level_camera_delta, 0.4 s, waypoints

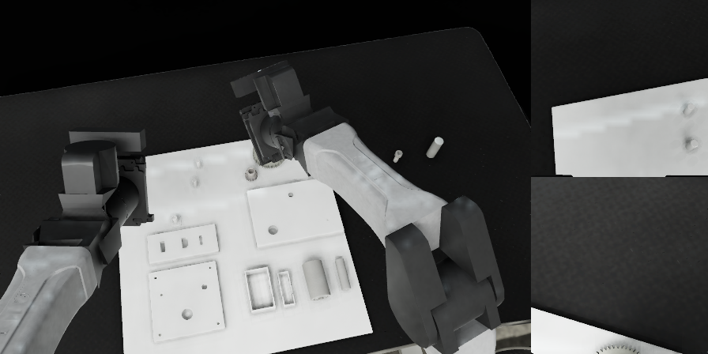R 7 732 431, -29 77 56, 89 0 46, 30. L -205 684 307, 2 69 72, 100 0 -2, 11. Camera 763, 0 89 46, 100 0 0

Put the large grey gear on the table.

R500500500500500500470 L399503486501477500489
